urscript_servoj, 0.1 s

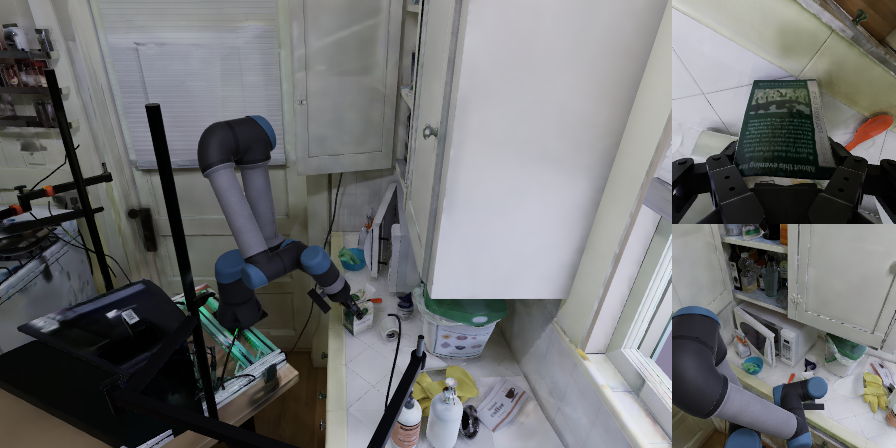R joints -272 -98 151 -148 -61 101, 240 -306 77, 47 -10 -88, 21 98 0, 62. Camera -518 -1015 969, 61 63 -48, 72 -69 0
servoj([-4.7490, -1.7174, 2.6363, -2.5882, -1.0731, 1.7701])
rq_move(69)

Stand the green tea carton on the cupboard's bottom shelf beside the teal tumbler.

servoj([-4.7425, -1.7828, 2.6167, -2.5077, -1.0735, 1.7773])
